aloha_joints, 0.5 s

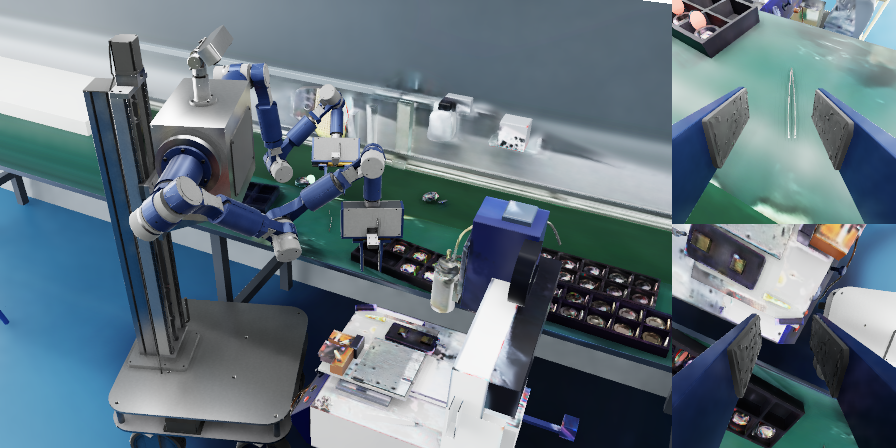R joints -49 121 87 -83 -36 125 85, 437 -138 198, 2 -13 -99, -99 -12 0, 38. L joints -97 -89 62 -123 -65 132 68, 297 316 136, 6 -76 -64, -100 -8 0, 50. Camera 496 -1560 1296, -9 82 -56, 99 10 0
[-1.693, -1.545, 1.074, -2.148, -1.138, 2.302, 1.188, 0.58, -0.861, 2.117, 1.523, -1.452, -0.621, 2.188, 1.484, 0.44]

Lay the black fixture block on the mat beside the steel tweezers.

[-1.693, -1.545, 1.074, -2.148, -1.138, 2.302, 1.188, 0.58, -0.892, 1.923, 1.371, -1.478, -0.396, 2.057, 1.246, 0.44]
